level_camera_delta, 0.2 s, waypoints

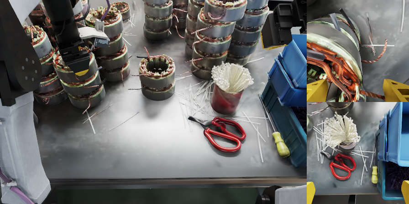R 272 232 361, 0 89 46, 100 0 0, 93. L -220 366 478, 0 100 -3, 48 -3 -88, 59. Camera 539, -2 74 67, 100 2 0

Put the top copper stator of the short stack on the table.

L500514504502498501499
